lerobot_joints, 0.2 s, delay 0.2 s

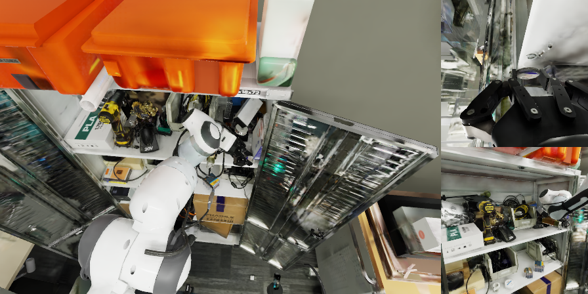R joints -15 30 8 -86 -57 115 101, 705 -271 350, 7 -70 -71, 99 11 -1, 42. Camera 153 -236 1122, 61 10 -79, 17 -99 0
{"j1.pos": -15.0, "j2.pos": 29.9, "j3.pos": 7.6, "j4.pos": -85.6, "j5.pos": -56.6, "j6.pos": 115.4, "j7.pos": 101.1, "grip.pos": 48}

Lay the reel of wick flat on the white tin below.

{"j1.pos": -15.1, "j2.pos": 28.7, "j3.pos": 8.0, "j4.pos": -86.5, "j5.pos": -55.6, "j6.pos": 115.1, "j7.pos": 100.9, "grip.pos": 2}
